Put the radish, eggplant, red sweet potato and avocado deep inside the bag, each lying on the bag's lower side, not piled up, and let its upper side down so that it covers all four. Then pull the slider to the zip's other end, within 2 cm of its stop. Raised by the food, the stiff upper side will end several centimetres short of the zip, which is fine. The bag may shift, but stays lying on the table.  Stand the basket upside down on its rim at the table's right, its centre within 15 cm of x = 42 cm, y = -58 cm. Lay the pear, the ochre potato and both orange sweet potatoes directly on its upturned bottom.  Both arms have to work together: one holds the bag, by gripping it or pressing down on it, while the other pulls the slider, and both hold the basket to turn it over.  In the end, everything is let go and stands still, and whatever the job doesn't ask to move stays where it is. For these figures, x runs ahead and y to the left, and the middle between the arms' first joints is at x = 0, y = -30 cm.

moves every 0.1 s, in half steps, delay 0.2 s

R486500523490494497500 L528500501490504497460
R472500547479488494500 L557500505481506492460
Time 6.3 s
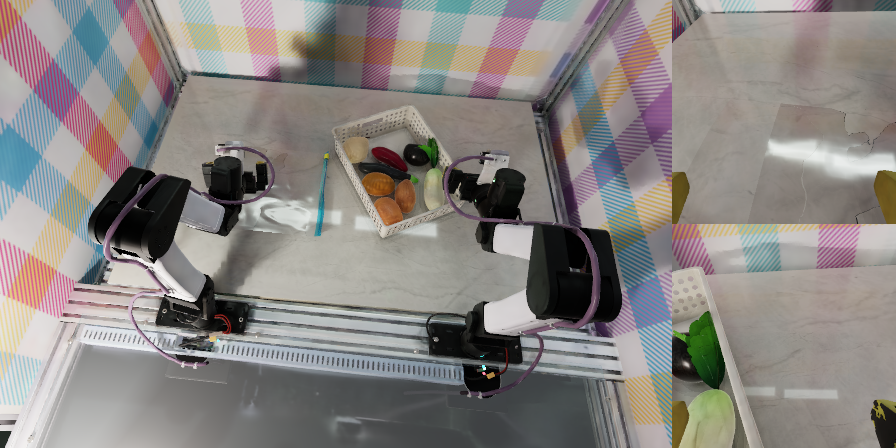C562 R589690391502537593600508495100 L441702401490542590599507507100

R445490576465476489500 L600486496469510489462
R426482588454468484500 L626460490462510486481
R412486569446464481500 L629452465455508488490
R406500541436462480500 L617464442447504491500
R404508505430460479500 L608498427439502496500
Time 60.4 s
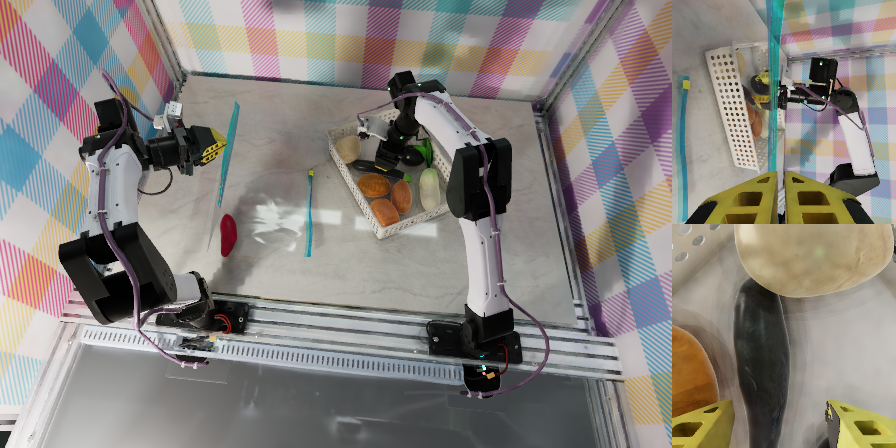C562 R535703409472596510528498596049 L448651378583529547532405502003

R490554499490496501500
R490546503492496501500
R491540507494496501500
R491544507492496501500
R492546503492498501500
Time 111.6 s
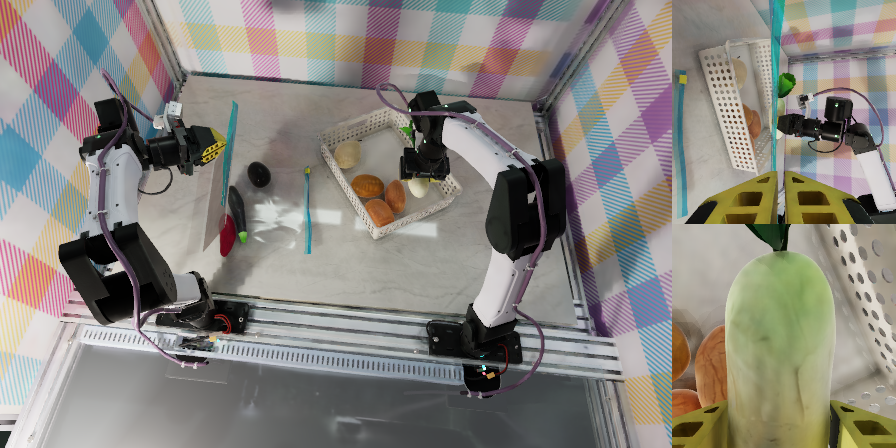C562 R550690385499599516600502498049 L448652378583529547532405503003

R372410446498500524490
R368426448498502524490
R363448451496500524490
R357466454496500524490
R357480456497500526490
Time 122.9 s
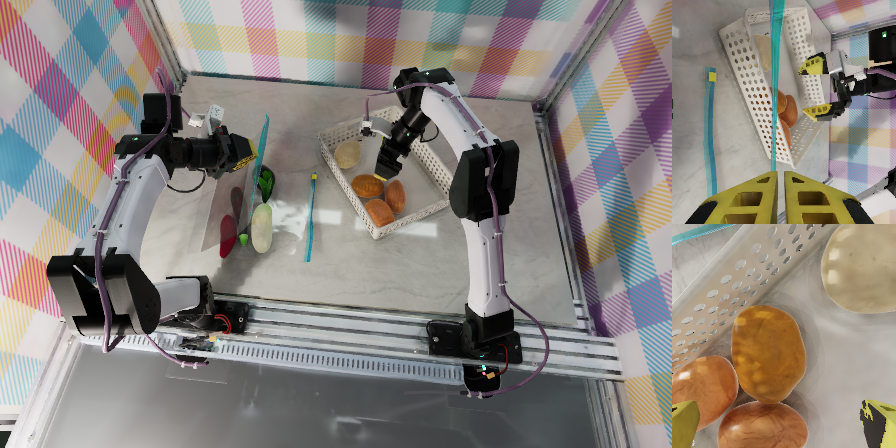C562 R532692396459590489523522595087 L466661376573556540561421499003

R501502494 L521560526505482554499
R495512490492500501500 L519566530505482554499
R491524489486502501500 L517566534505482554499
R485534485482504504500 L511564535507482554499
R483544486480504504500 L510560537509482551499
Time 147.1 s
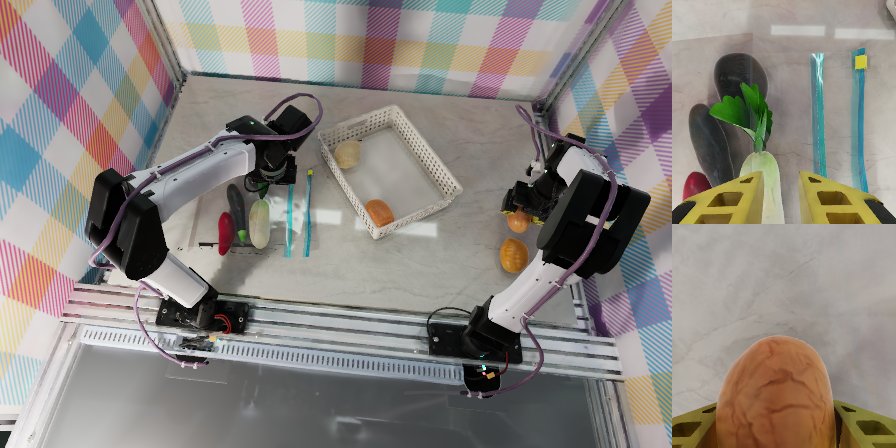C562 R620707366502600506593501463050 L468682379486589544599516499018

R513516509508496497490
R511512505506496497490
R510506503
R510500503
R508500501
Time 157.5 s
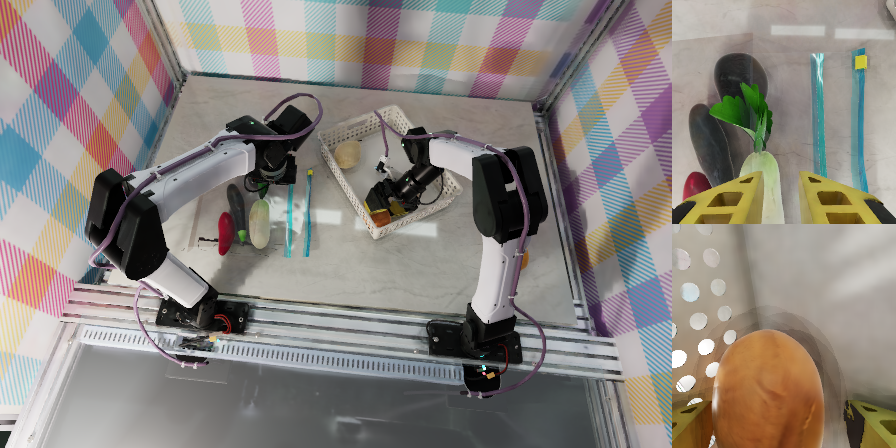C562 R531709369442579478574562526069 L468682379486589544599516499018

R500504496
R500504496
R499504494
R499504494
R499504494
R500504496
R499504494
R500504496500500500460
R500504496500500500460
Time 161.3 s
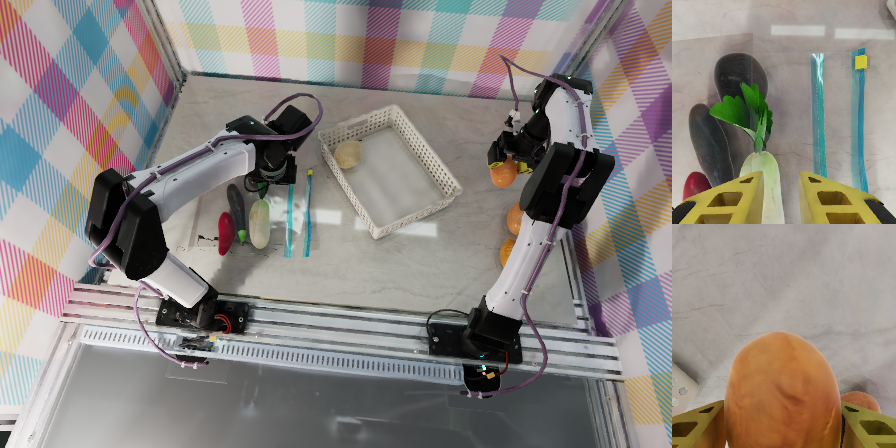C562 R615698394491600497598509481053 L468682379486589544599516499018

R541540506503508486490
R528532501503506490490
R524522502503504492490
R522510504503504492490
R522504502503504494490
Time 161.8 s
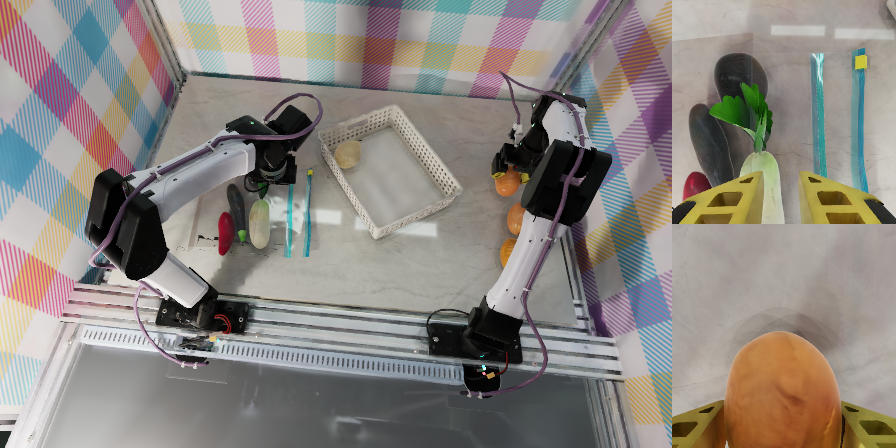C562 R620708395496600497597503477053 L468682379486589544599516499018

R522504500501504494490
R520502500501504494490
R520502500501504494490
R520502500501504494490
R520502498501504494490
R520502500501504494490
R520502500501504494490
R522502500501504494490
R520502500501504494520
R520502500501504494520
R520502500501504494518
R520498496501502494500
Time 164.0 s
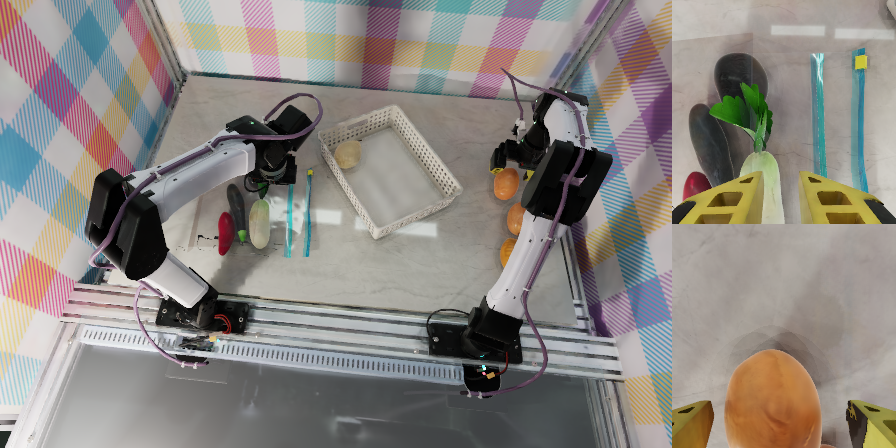C562 R622703398499600502597501476072 L468682379486589544599516499018

R358370510519510514500
R339376516522510520500
R335392516524514524500
R340404511523518526500
R342422511521520528500
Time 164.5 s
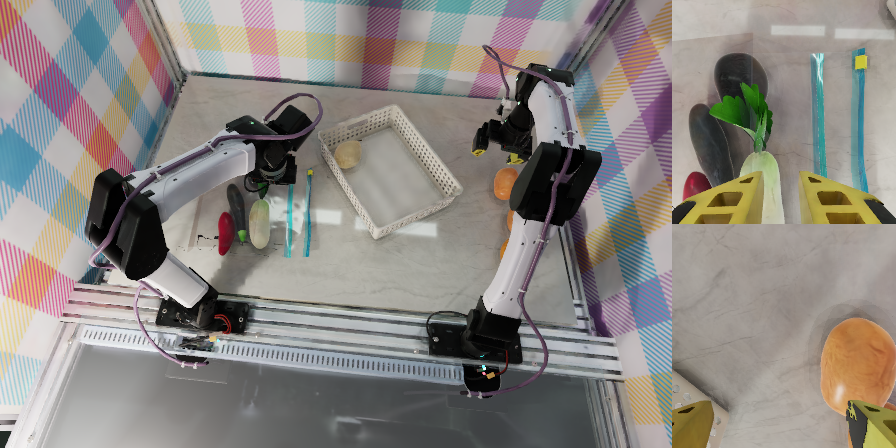C562 R599689402494599509596508474072 L468682379486589544599516499018

R341436517521520528500
R339448520521520528500
R340452524523520528500
R340456526525520530500
R342458529527520530500
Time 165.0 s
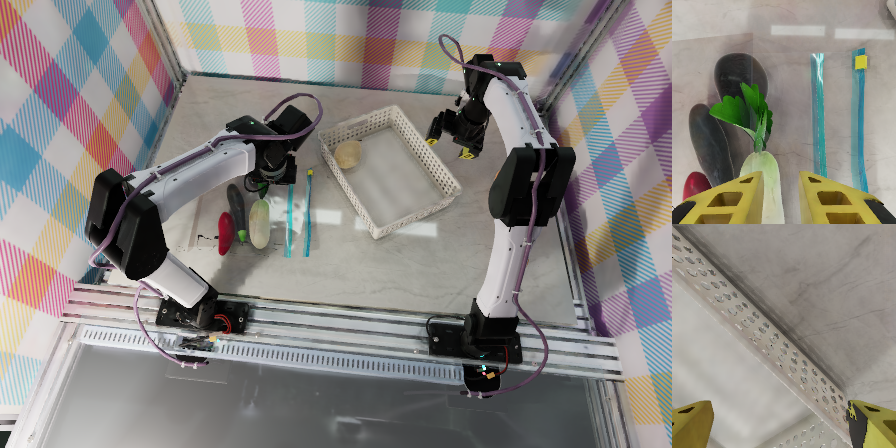C562 R567687403484598512592520467072 L468682379486589544599516499018

R344468531529520529500
R347474535531520531500
R365476533531518529500
R381470536531516529500
R407460535529514527500
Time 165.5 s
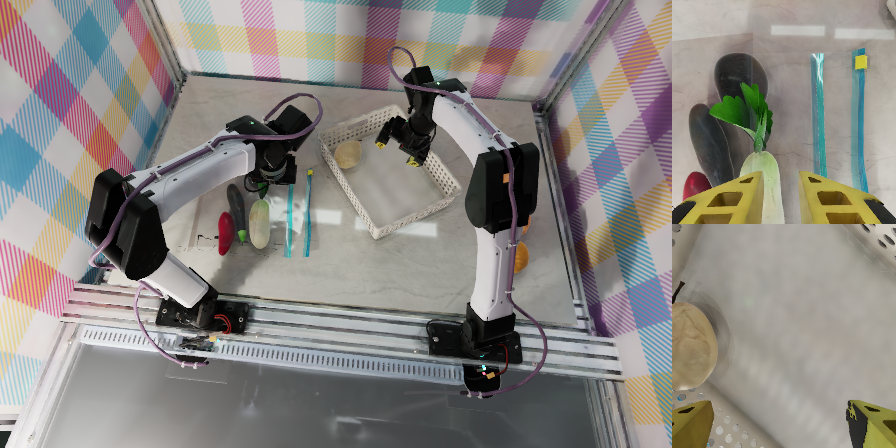C562 R537695404475595520587531461072 L468682379486589544599516499018

R425458533526512524500
R442458528522508520500
R454458521520506516500
R466460517517504512500
R473460513515502511500
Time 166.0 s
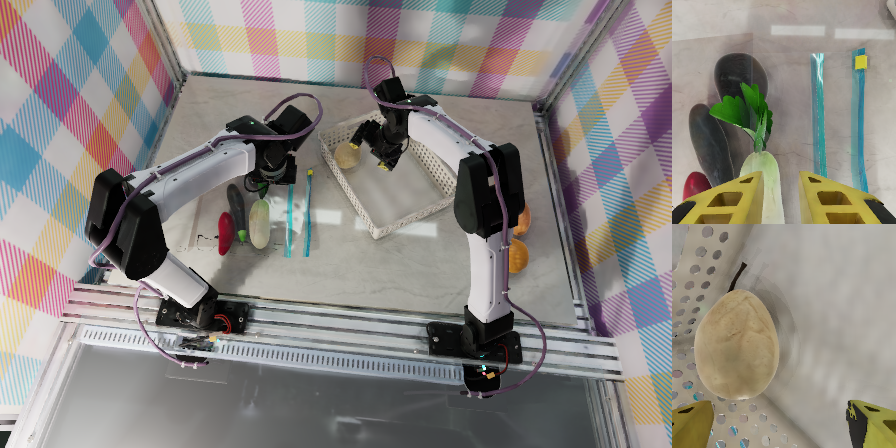C562 R524697406469590529581541458072 L468682379486589544599516499018

R479458514513500511500
R485456513513500509500
R487458511513500507500
R489458511513500507500
R489458509511498507500
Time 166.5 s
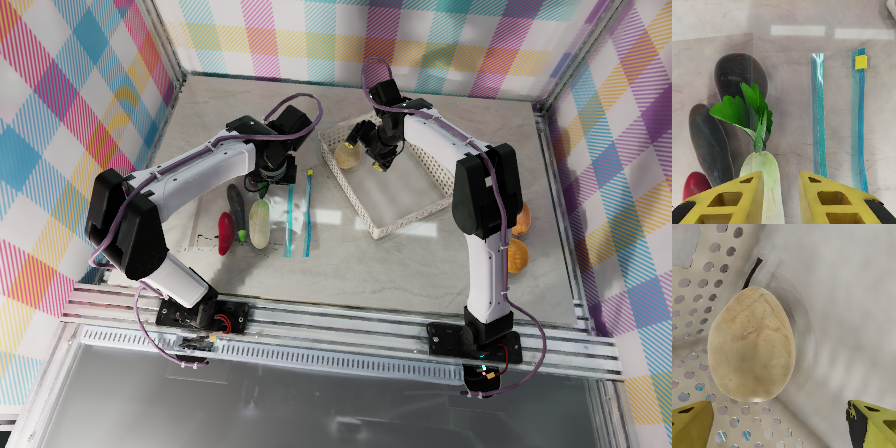C562 R522697407467590530579543458072 L468682379486589544599516499018

R489458509511498507500
R489458509511498507500
R489458509511498507500
R489458509511498507500
R489458509511498507500
R489458509511498507500
R489458509511498507500
R489460509511498507500
R491460509511498505500
R491462507511498505500
R492462505509498505500
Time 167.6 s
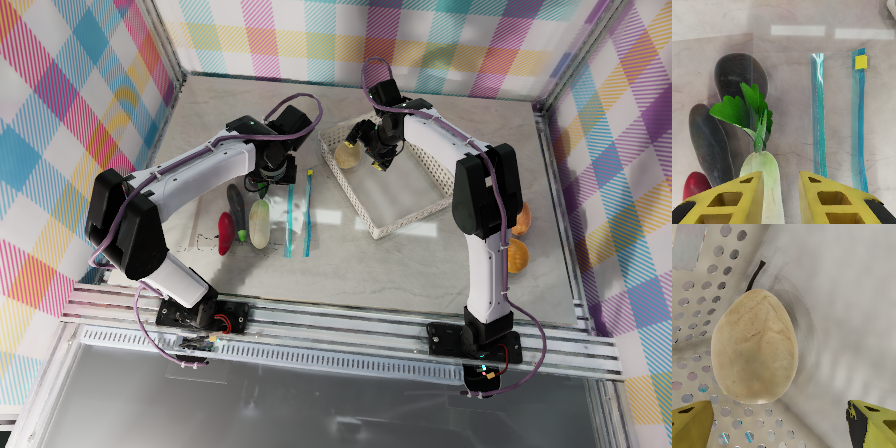C562 R522697407467589531579544458072 L468682379486589544599516499018

R492462505509498505500
R492464505509498505500
R492464505509498505500
R492464505509498505500
R492464505509498505500
R494464505509498505500
R494468503506498503500
R494474503506498503500
R494480503
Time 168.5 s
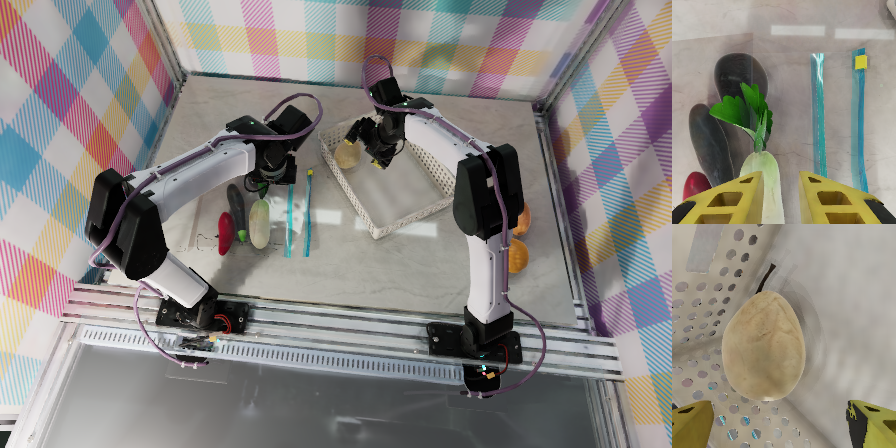C562 R521695408466588533579546459072 L468682379486589544599516499018

R494480503
R486494505504504504521
R479508508507508505521
R471522511507514505511
R473536513505516506500
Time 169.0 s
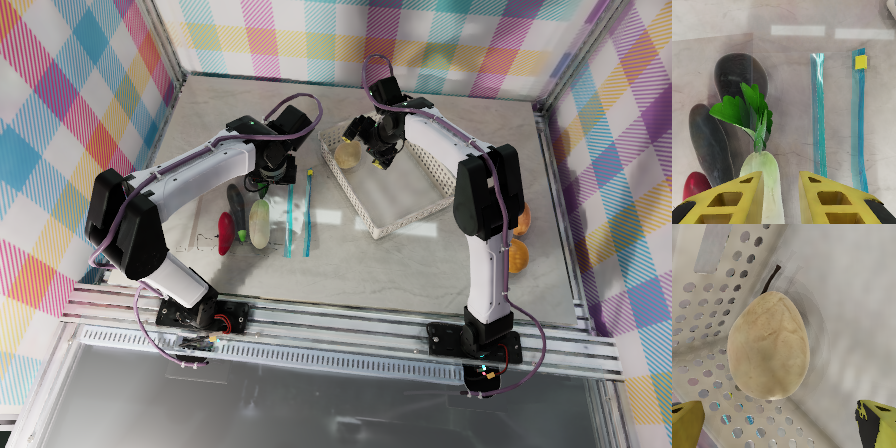C562 R520694408465587535578548459092 L468682379486589544599516499018

R478542520504516504500
R485550528504516500500
R494552523502512496500
R498566520497510494500
R500568518497508492500
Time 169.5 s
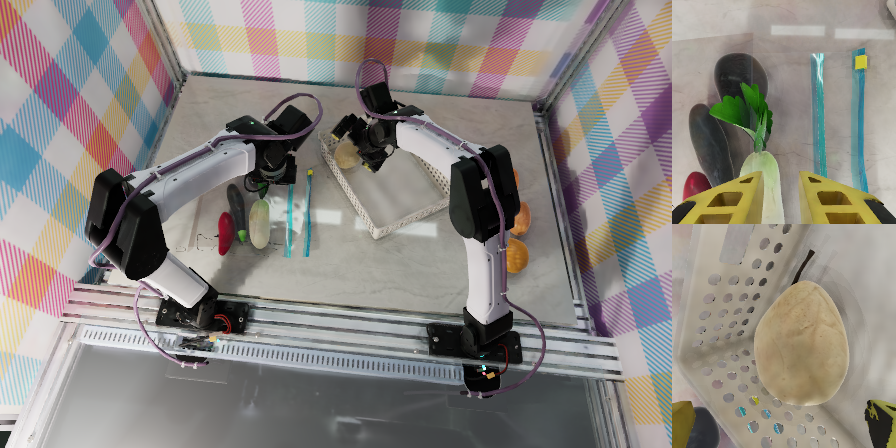C562 R513696410462583540572554456093 L468682379486589544599516499018

R498568520497506492500
R500558516497504492500
R500550516497504492500
R500542518499504494500
R498538522501504494500
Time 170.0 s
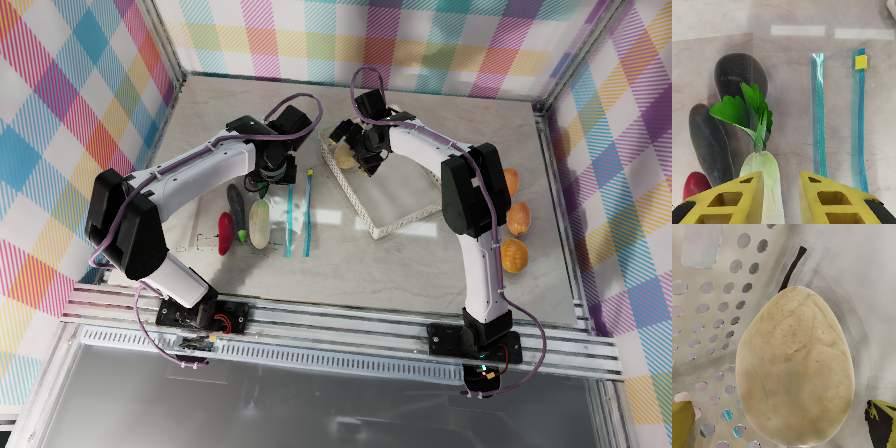C562 R512703411463585538572552454093 L468682379486589544599516499018

R494538523501504494500
R494538525501504494500
R496534522501504494500
R500530520501504494500
R502526518501504494500
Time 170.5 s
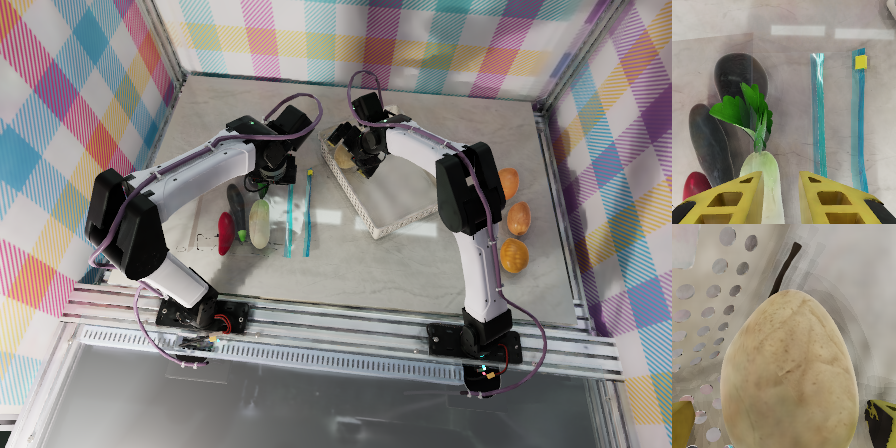C562 R511706412463585538572552454093 L468682379486589544599516499018

R502524516504504496500
R502524516504504496500
R503526514501504494500
R505528512499504494500
R507528509499504492500
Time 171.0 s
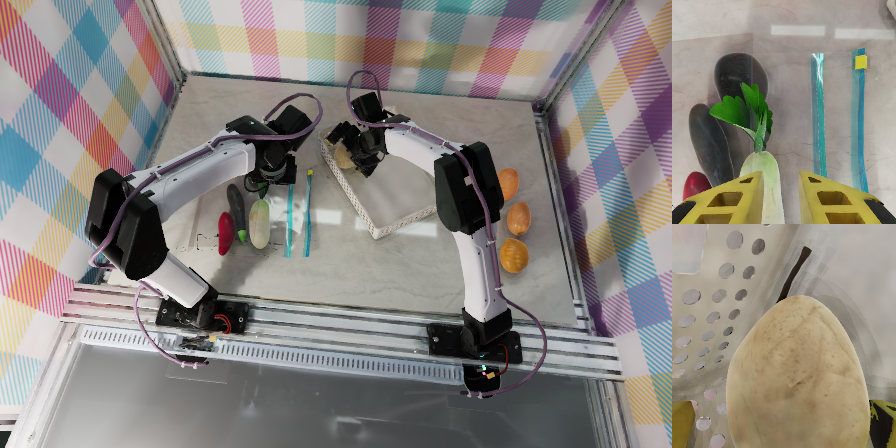C562 R511706413463584539572553455093 L468682379486589544599516499018

R505528510499504492500
R507528509499504492500
R505528510499504494500
R505528510499504494500
R505528510499504494500
R505528510499504494500
R505528510499502492500
R505526508499502494500
R503516506
R503510506
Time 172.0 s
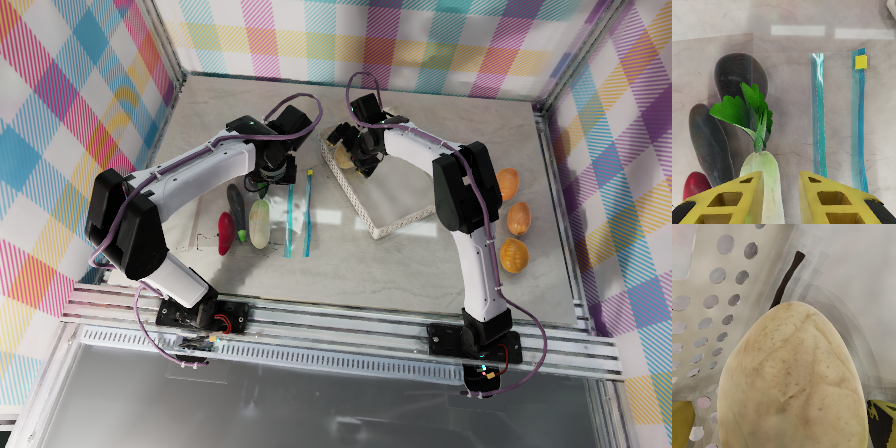C562 R511708413464585539572552454093 L468682379486589544599516499018

R503510506
R502510504
R502510504
R502510504
R502510504
R502510504
R502510504
R502510504
R502510504
R502510502
R502510500
R502510498
R502510498
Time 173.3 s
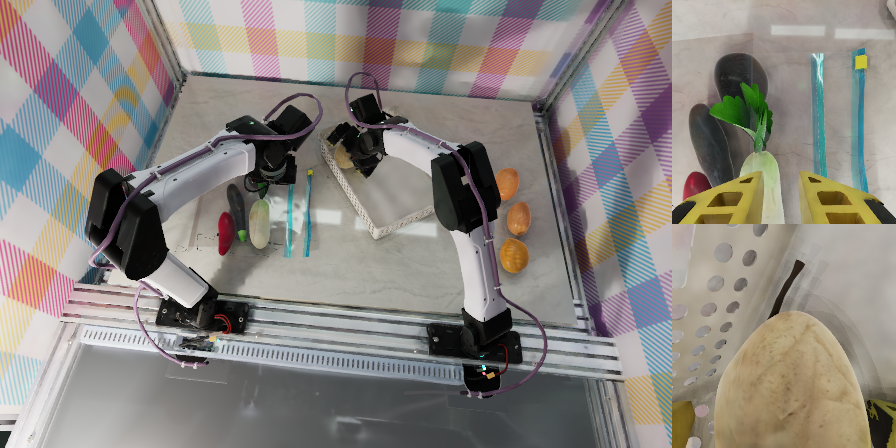C562 R511708414465584541572552454093 L468682379486589544599516499018

R502510498498500498460
R502510498498500498460
R502504498498500498460
R500500498498500498460
R502500498498500498460
R502500498498500498460
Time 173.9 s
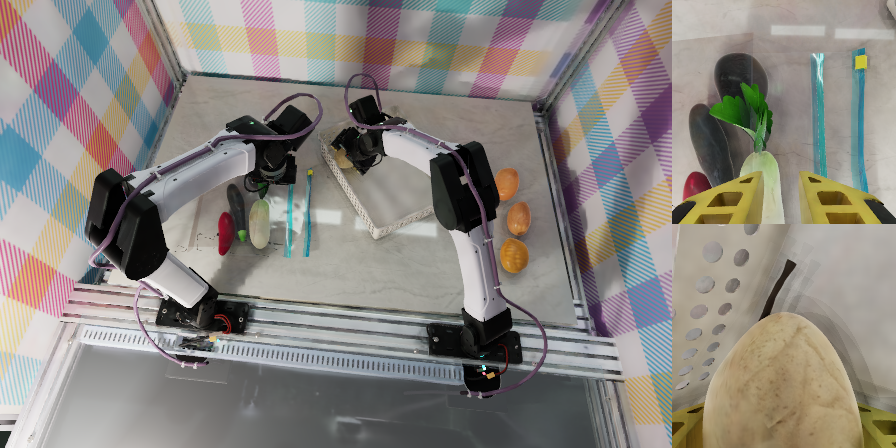C562 R511709414465585540572551453064 L468682379486589544599516499018

R502502496
R502500496
R502500496
R503500494
R509486489
R514470483
R525442467
R538414454
R572384451498498496490
R596362457502494496490
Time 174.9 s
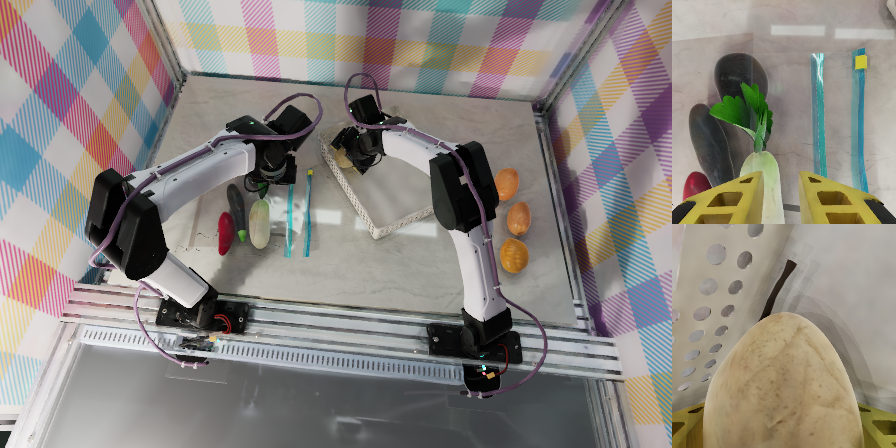C562 R512708413466585539572550453063 L468682379486589544599516499018

R624366476503490492490
R645386484501486488490
R649410482497482486490
R641412480497476486490
R636410477499472488490
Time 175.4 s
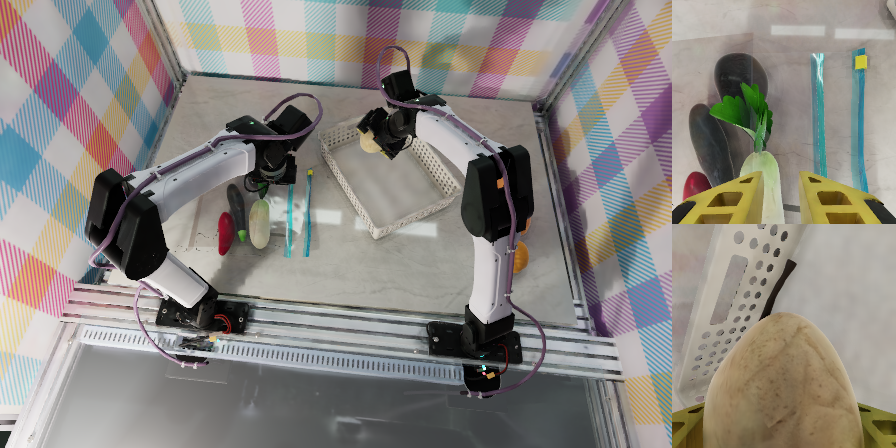C562 R534689414472586542575547454063 L468682379486589544599516499018

R634408477503470490490
R636426475503468492490
R636440475503468492490
R634456475503468492490
R630472477503468492490
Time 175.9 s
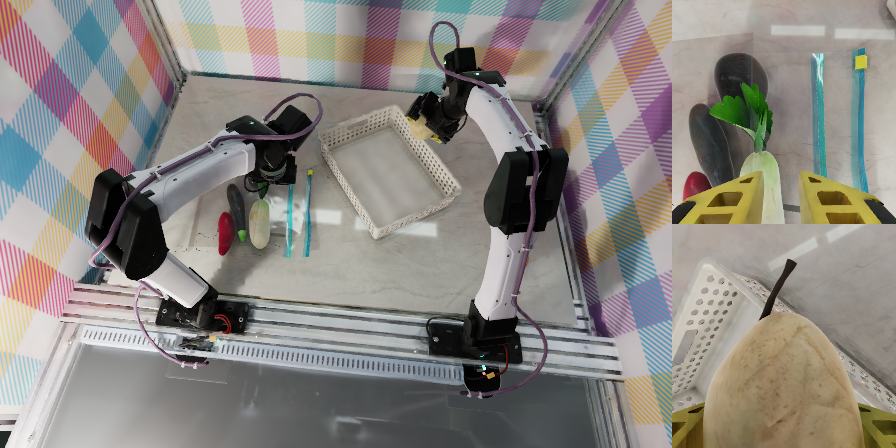C562 R565681417477589540583539461063 L468682379486589544599516499018

R624504478499468492490
R621530482497468492490
R613558485495468494490
R607570488497470494490
R601574488502470496490
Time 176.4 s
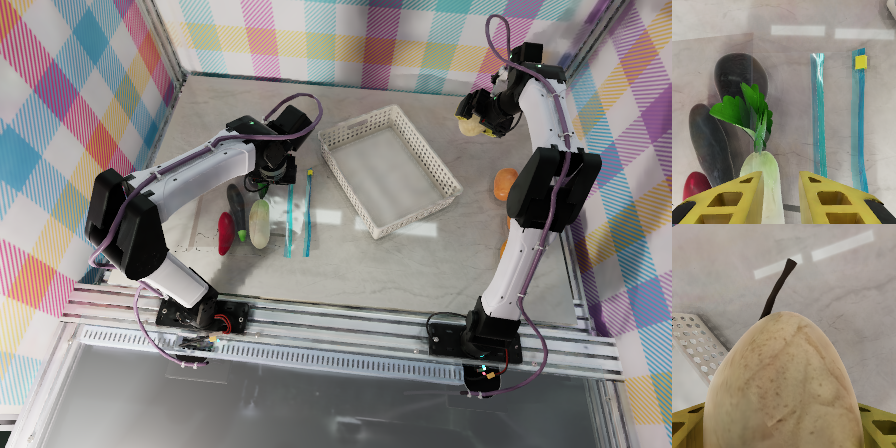C562 R596683418482590540590532471063 L468682379486589544599516499018

R598574493506472495490
R578572500508474497490
R557574505506478499490
R519566508504482504490
R497556512505484506490
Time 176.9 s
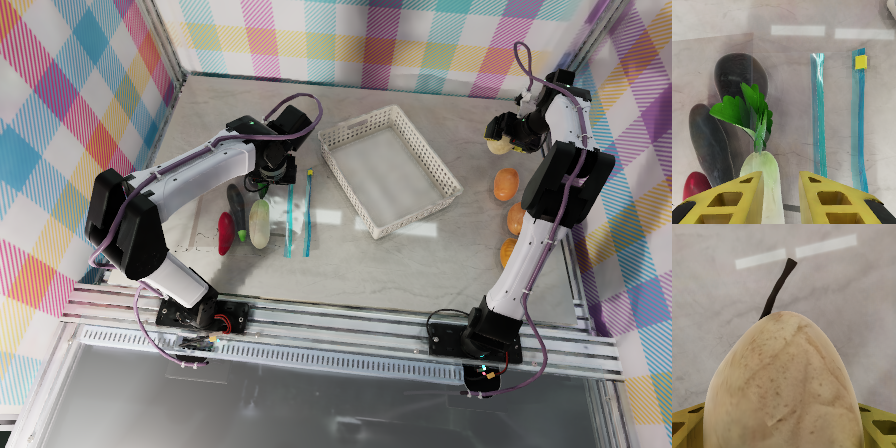C562 R617699417484591537595525479063 L468682379486589544599516499018

R485538510505488508490
R481528508505490510490
R476522502503492510490
R476518498501492512490
R473516495501492512490
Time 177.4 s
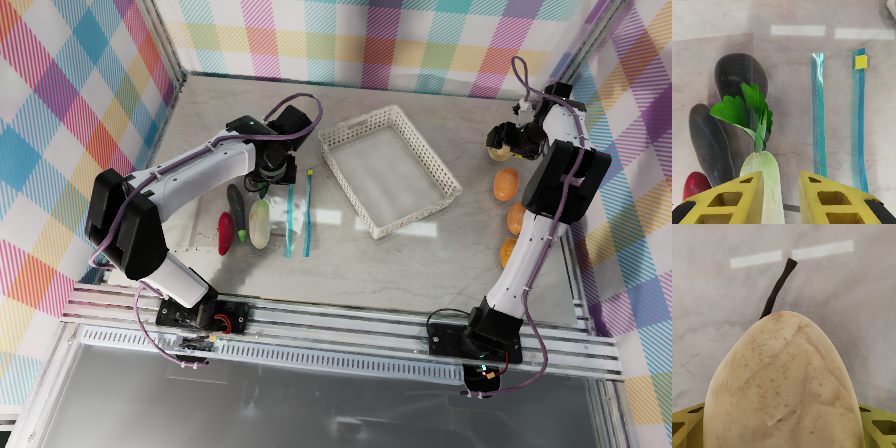C562 R620707420485591539596523483063 L468682379486589544599516499018

R475512492499492512490
R475510490499492512490
R475506490499492512490
R477506490499492512490
R477506490499492510490
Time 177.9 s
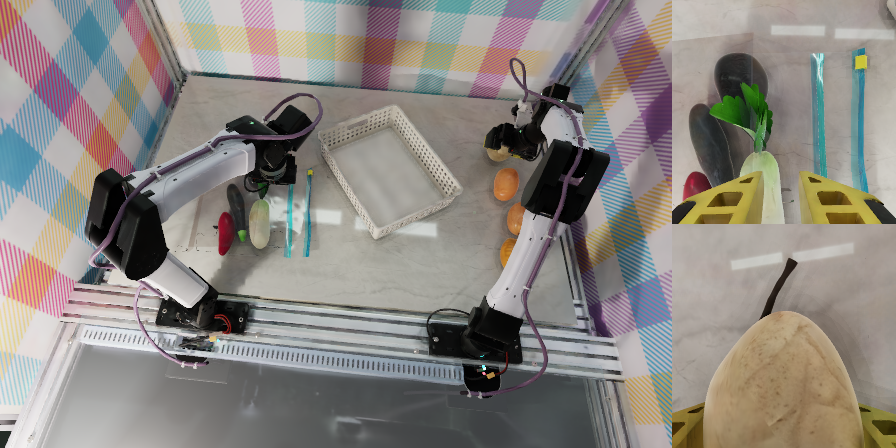C562 R620708421485591539596523483063 L468682379486589544599516499018

R477506490499494510490
R477506490499494510490
R477506490499494510490
R477506488499494512490
R477506488497494512490
R479502490499494510490
R483498494499494508490
R483500494499494508490
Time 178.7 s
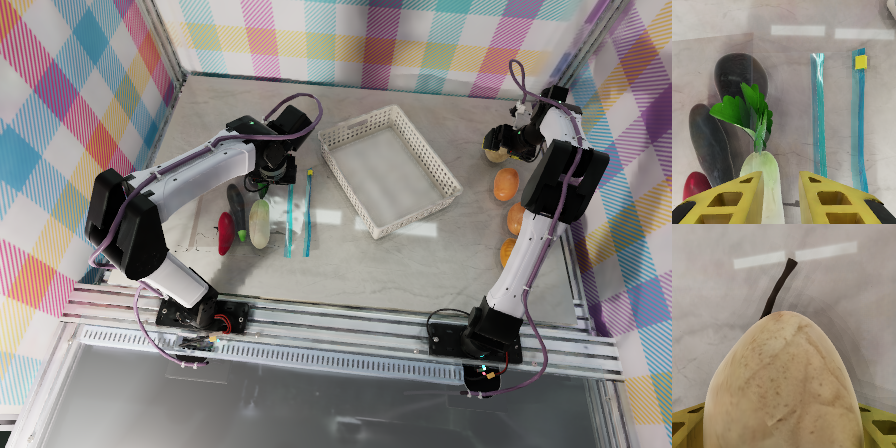C562 R619709421483591539596525484063 L468682379486589544599516499018

R483500492499494508490
R483500492499494508490
R483500492499494508490
R483500492499494508490
R483500492499494508490
R485500491499496506490
R489500491498498504490
R493500493
R495496494
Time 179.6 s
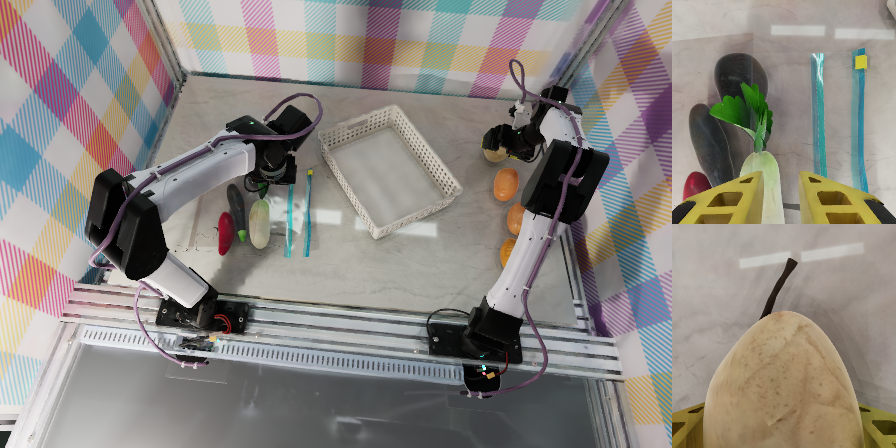C562 R617710420480590539595527486063 L468682379486589544599516499018

R496494496
R498494496
R498494496500500502520 L510502501495500486500
R498494496500500502520 L518502502491502473500
R499484492500500502518 L535494505485504451500
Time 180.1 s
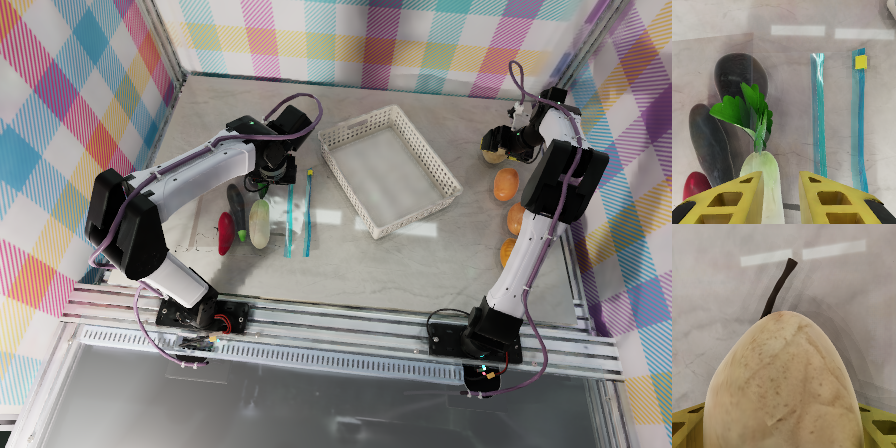C562 R617710420480590539595527486064 L468682379487589544599515499018

R505472487 L553486507484506433500
R510452479 L572472515488510421500
R515430470 L586460522494512412500
R506400463500496498500 L595454529497514410500
R504368457502494496500 L600450533501514407500
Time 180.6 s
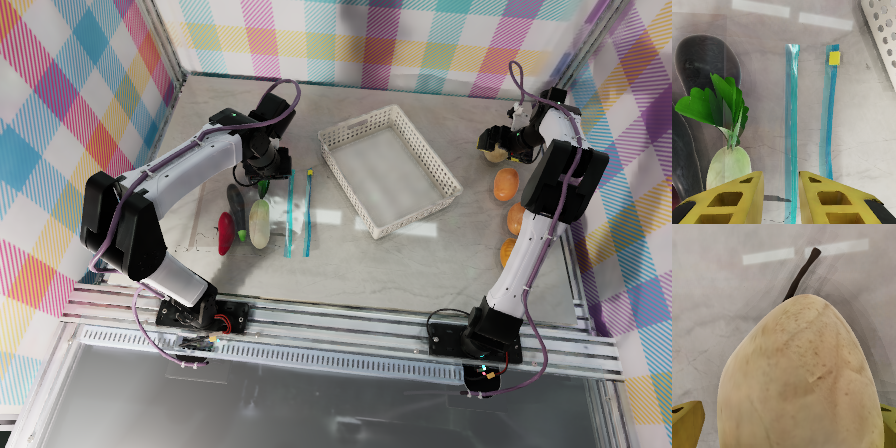C562 R616710419478590537595529487082 L472681380514593534599484503018

R459364474503480488500 L598448533503512405500
R414378484502468484500 L596446535503512405500
R378408486498456480500 L590438534505514403500
R354434482492450477500 L586430534507516403500
R361442473492450475500 L577434525505520405500
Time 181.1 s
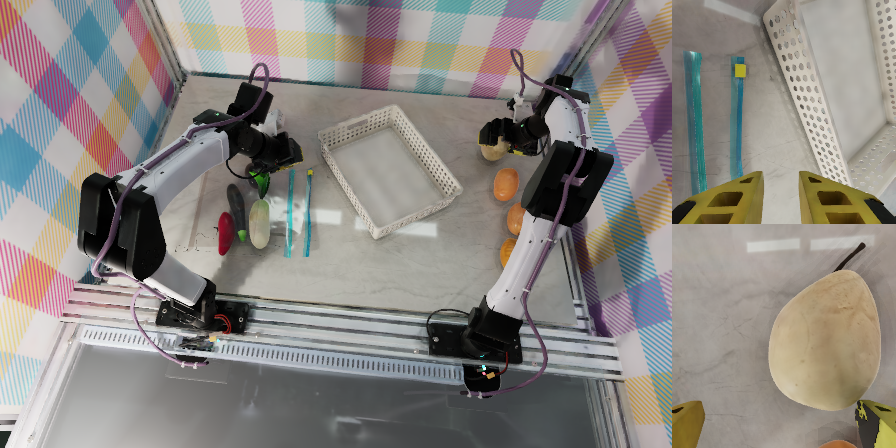C562 R606697416476592532597526500082 L484677386557576532579439504018

R376440466493452471500 L570434515503526405500
R406438463497458472500 L557444503502530415500
R426434465499464474500 L545450490501532426500
R453434468502472476500 L532452481504532439500
R467438469502478480500 L524454478505530451500
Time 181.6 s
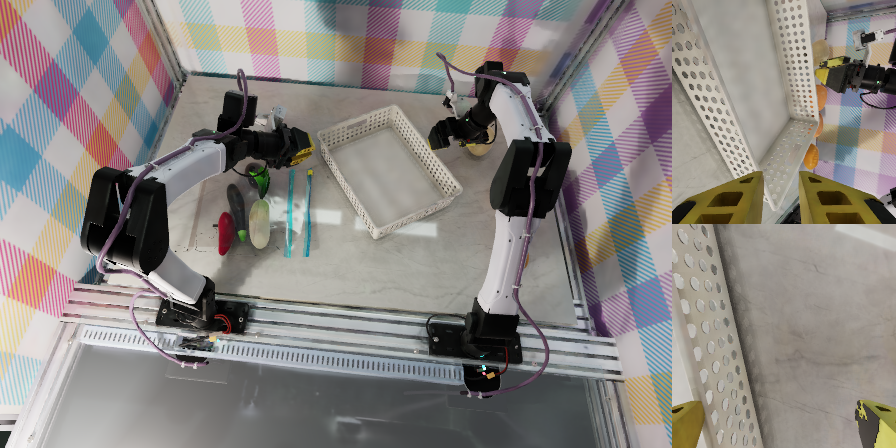C562 R575695413476596517593518533082 L492672389587541526542409504018

R483444473504486482500 L516462478506528463500
R494446478504490483500 L512472479507524471500
R502444484507494485500 L508482479506520477500
R507444485507496487500 L504490482504518483500
R511442489509498489500 L503492486505514487500
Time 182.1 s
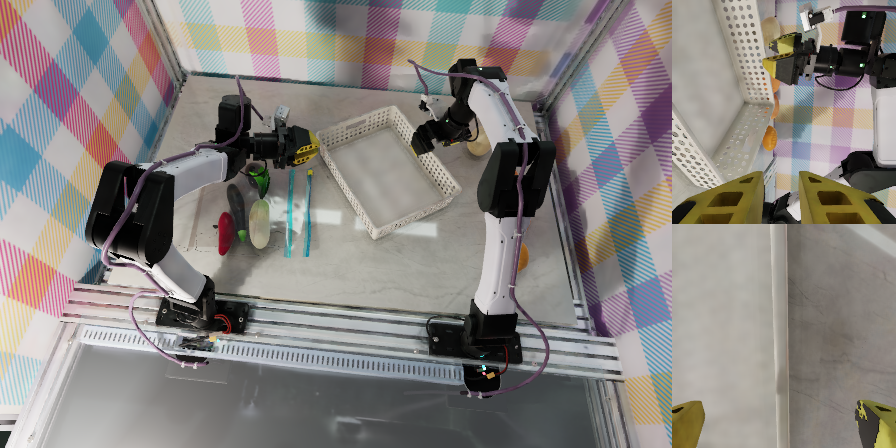C562 R566694410480597511589514544082 L495667387596523517523403501018

R513442493509500491500 L503494490505512489500
R516442494509502491500 L503498490503510492500
R516442494509502491500 L503502490503510494500
R516442494509502491500 L501504490503510494500
R515444492509502493500 L501504490503510494500
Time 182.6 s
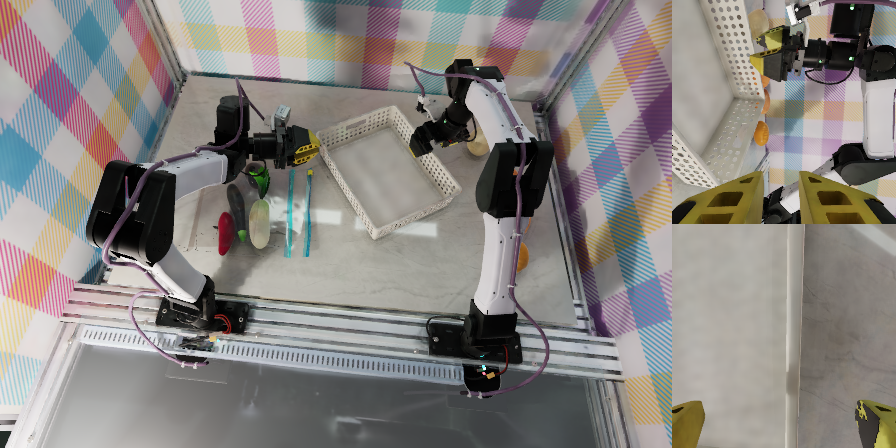C562 R566694409480597511588513545082 L495665387597520516520402500018

R515446492509502493500 L501504490503510494500
R515446492509502493500 L501504492502510496500
R515446492509502491500 L501504492502510496500
R516446494509502491500 L501504492502510496500
R515448492509502491500 L501504492502508496500
